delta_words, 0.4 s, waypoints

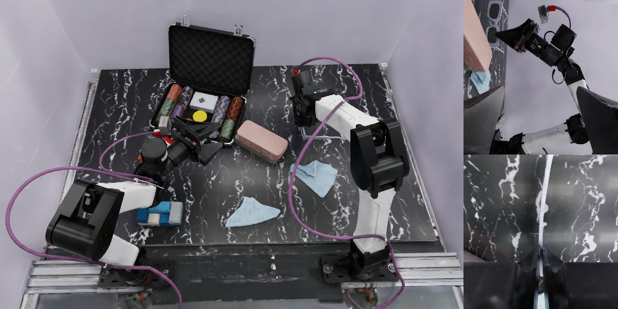R 217 895 640, 6 85 53, 99 -10 5, 4. L -57 766 508, 68 4 73, -2 -100 7, 86. Camera 965, -1 86 50, 100 2 0

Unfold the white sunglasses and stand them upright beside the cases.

R left 10 down 20 near 12 tipnear 3 ccw 2 tipleft 2 close 4 L up 1 tipaway 0 open 1
